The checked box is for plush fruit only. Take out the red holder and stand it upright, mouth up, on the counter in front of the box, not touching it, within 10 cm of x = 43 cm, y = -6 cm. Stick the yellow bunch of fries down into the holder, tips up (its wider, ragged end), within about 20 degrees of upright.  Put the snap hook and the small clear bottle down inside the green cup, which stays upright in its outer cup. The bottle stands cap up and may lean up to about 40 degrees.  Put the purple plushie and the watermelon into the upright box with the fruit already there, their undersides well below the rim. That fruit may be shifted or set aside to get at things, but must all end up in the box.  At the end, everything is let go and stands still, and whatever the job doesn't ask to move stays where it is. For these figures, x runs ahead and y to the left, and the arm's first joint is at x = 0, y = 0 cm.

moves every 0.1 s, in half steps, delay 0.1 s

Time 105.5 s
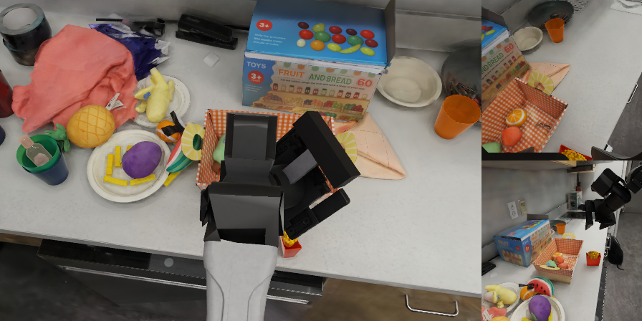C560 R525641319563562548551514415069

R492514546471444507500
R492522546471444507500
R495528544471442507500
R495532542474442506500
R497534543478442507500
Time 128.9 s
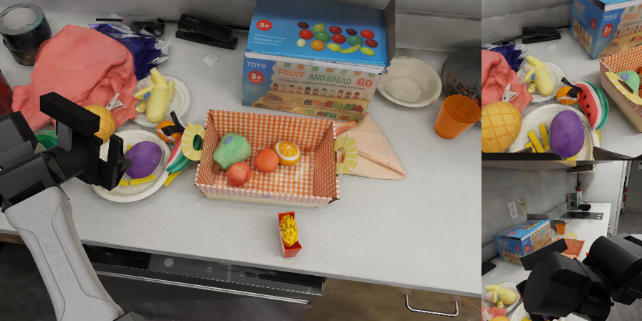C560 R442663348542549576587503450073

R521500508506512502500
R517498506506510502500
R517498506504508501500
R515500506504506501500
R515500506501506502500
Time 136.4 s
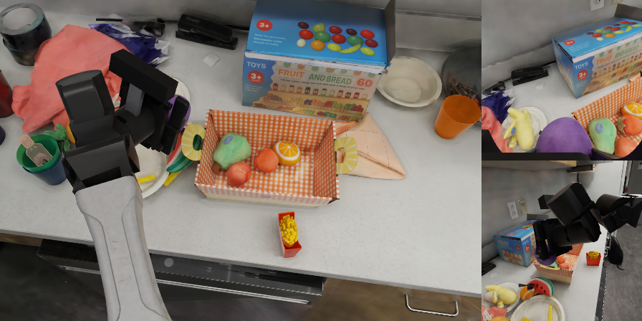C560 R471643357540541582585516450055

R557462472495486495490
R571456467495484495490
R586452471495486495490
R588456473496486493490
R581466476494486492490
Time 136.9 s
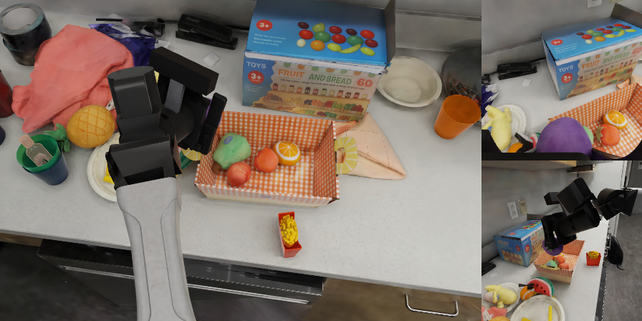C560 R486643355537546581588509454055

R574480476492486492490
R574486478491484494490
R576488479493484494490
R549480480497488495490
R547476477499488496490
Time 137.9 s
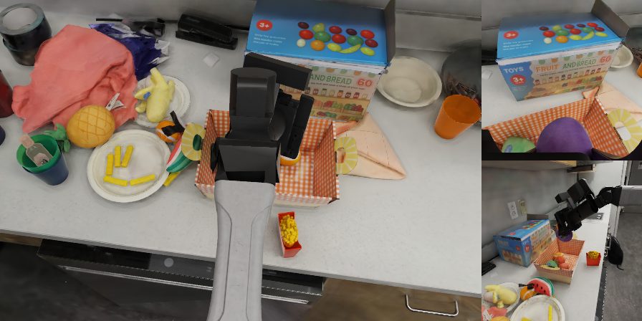C560 R519648352534555576592497461055

R552482474497486495490
R556504477495488497490
R548528482490490497490
R522526487492490498490
R502544499489492501490
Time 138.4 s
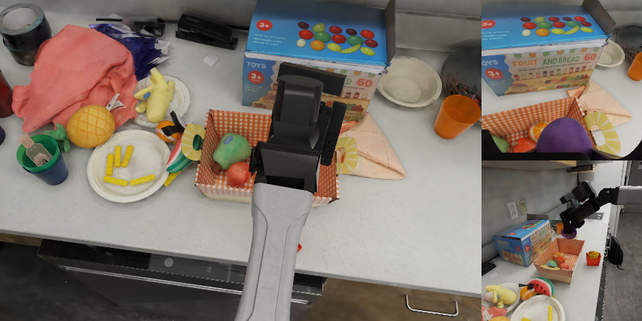C560 R531650349532558575594494465055

R494568507485494502490
R496578509484496504490
R496594509480496505490
R496590507482498504490
R497572503485498502490
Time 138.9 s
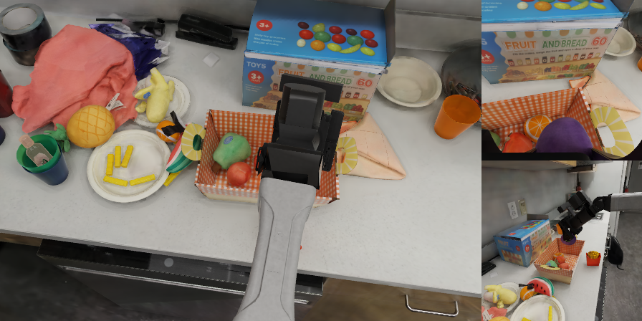C560 R532662350529564571595492469055

R496564499487498503490
R496556499489498503490
R494552498489500503490
R497546497491500502490
R497540497491500502490
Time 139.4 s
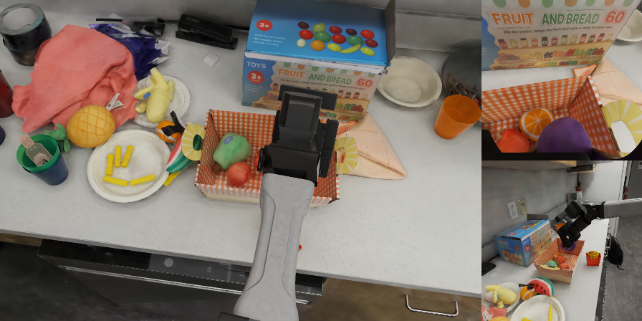C560 R532672351528570566595491470055

R495534497493500502490
R495534497493500502490
R495534497493500502490
R495530497493500502490
R495530497493500502490
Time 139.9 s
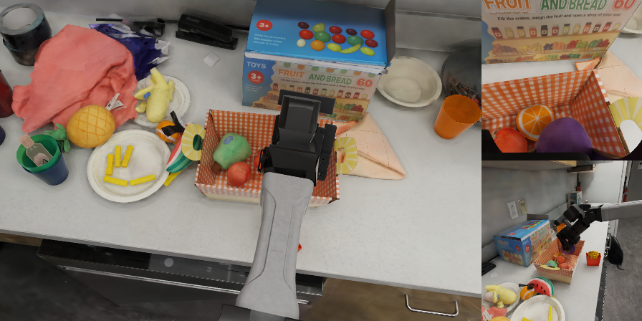C560 R532676351527572564595491470055

R495530497493500502490
R495522497
R495516497
R495512497
R495510497
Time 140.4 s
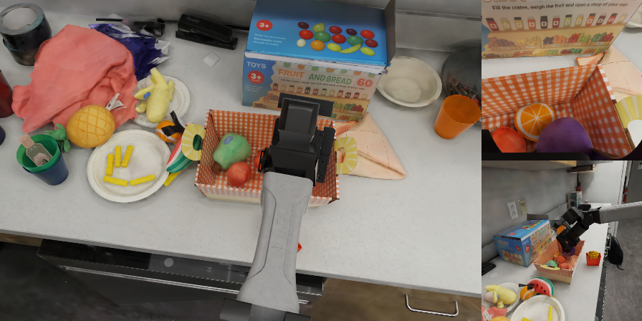C560 R532679351527573563595491470055

R495510497
R495510497
R495510497
R497508497
R497508497
R497506497
R499506498
R499506498
R499506498
R499506498
R501504498
hold
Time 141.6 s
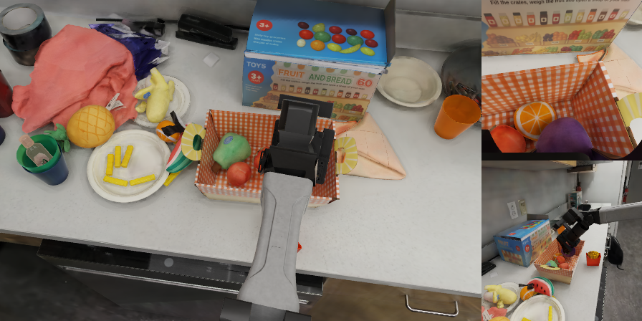C560 R532680351527574562595491470055

hold
R498500499500500500516
R500498500500500500516
R501500498500500500513
R500500500
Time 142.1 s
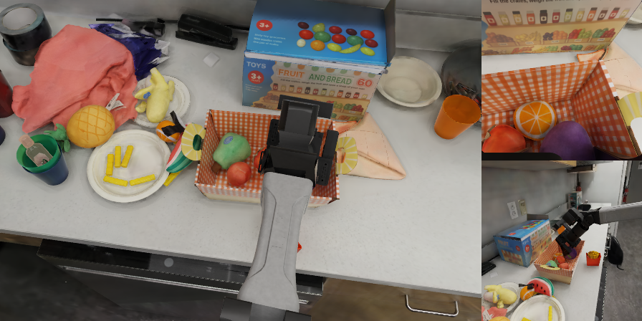C560 R532680351527574562595491470072

R500492500502500499500
R499484502
R499460502509500498500
R501438502513500497500
R501402498522500495500
R499364496529500493500
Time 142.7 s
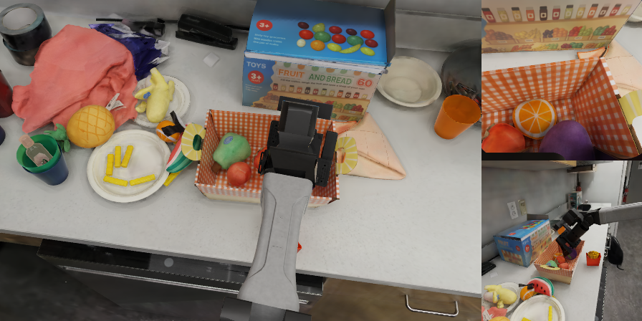C560 R531680350526575561595491470071

R492322492537498491500
R493336494535498493500
R488330489537498493500
R470350490534500490500
R451360491534500490500
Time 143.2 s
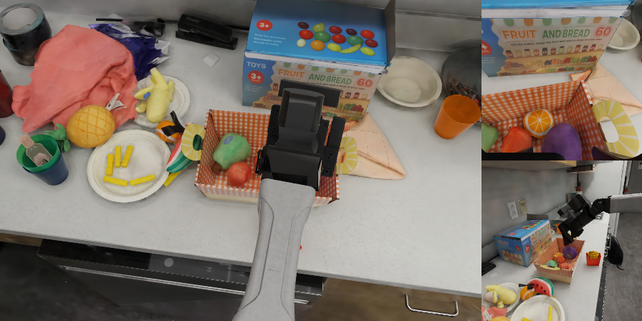C560 R531662349528565570595492469071

R423382494532502490500
R413404494528504489500
R417424493523508490500
R425436487523510492500
R430438484523512492500
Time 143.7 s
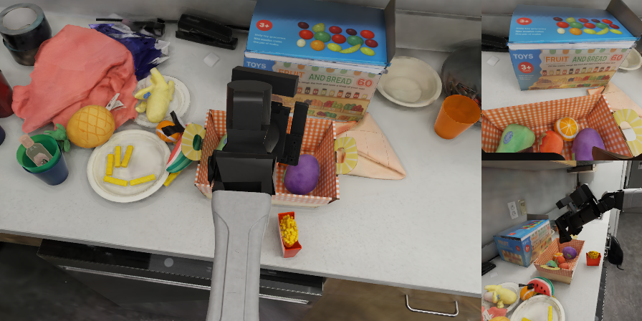C560 R513651350529555579595491471071

R431432480525514492500
R455428482524512494500
R455426476526512496500
R447426472526512496500
R438426467528514497500
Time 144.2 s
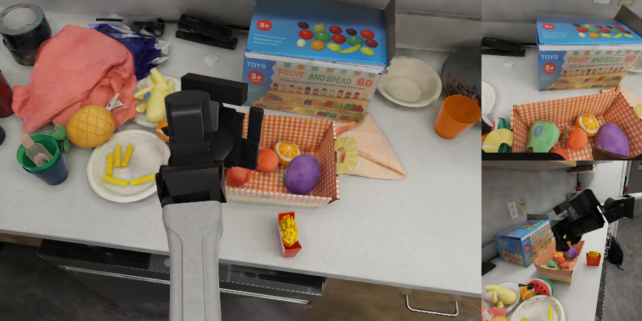C560 R499651349533548581594490468071

R449430474526510496500
R450434470525510498500
R448438468527512499500
R446438463529514499500
R431448465531512500500
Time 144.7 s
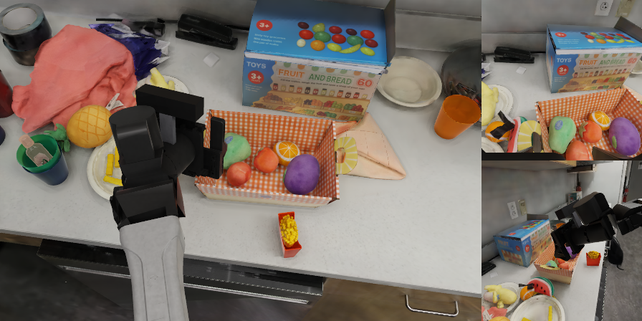C560 R484649346536540584593490465071

R430458469533512500500
R443468473529514499500
R451480475528514497500
R451488483528516497500
R453502483524516494500
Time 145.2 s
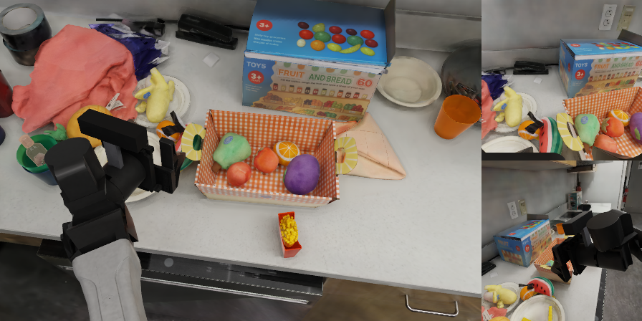C560 R467650343538525589592496462071

R453524490519514492500
R454550492515514490500
R473546493507514489500
R499554498503514488500
R517548505508512492500
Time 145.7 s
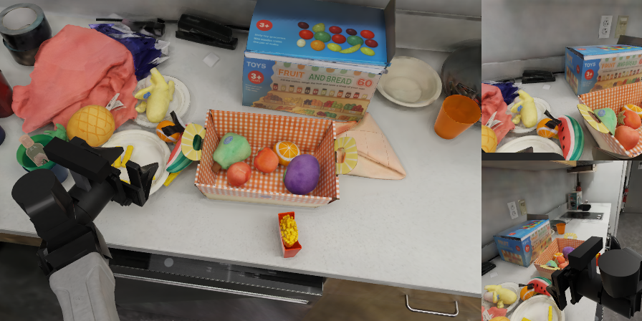C560 R455658343543512590590500457071

R521540506508510492500
R524544504501508490500
R527538507498508491500
R531528508502508494500
R529520508503506497500
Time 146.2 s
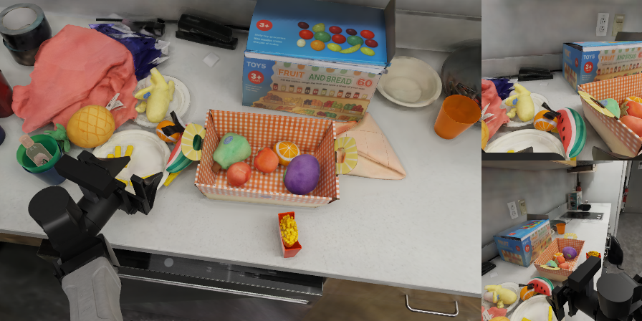C560 R456668345545507589589501455071

R525516507501506496500
R521510506501504496500
R517508505
R517506505
R517508506
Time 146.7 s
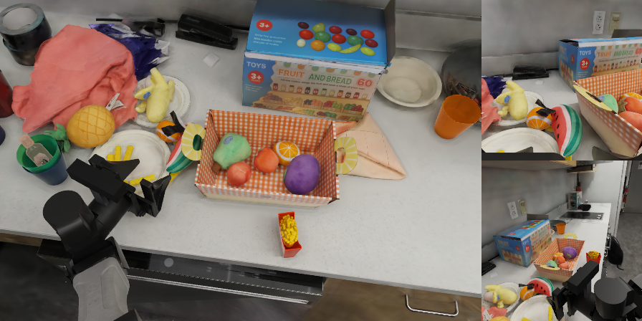C560 R459673346547506588588500453071

R516508508503502497500
R513504505
R512500503
R510496503
R509492504
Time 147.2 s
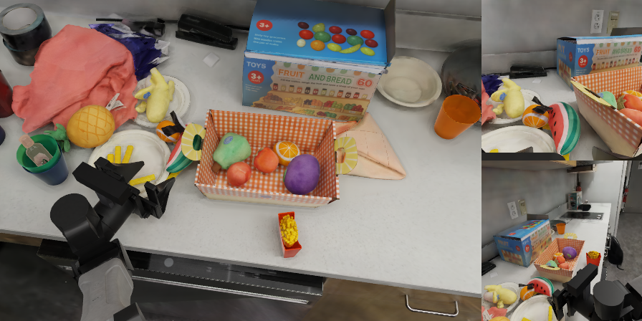C560 R460675346548505588588500452071

R507490504
R508494502
R504494501
R502494501
R500496500
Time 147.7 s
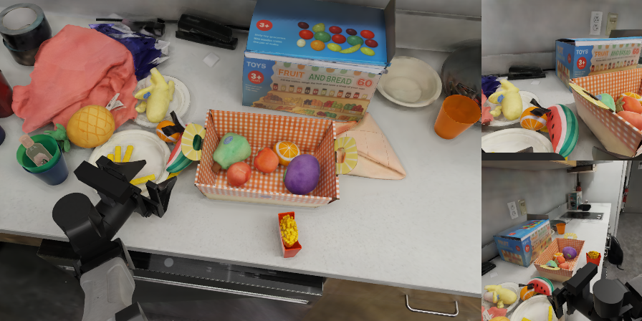C560 R461675346548504588588499452071

R500496500
R499496502
hold
hold
R499496502
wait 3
R501502504
R504506507
R512522516501502498500
R519538523501502496500
R522548528500502494500
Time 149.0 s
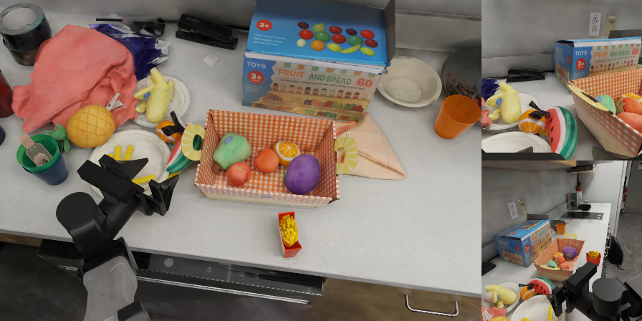C560 R463675348549503587587501451071

R520544532498502493500
R516524533
R510504534
R507492535
R505488535
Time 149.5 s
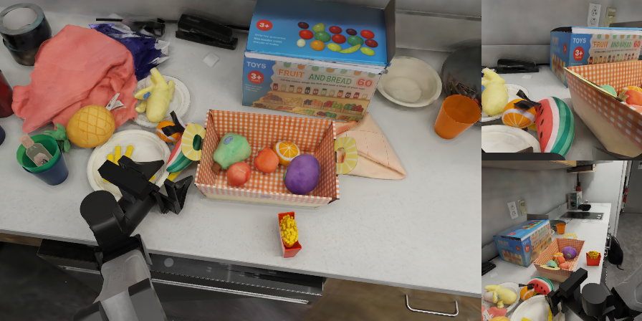C560 R468684353550503586586497450071

R506492533
R505496528
R504500524
R503502521
R503502521
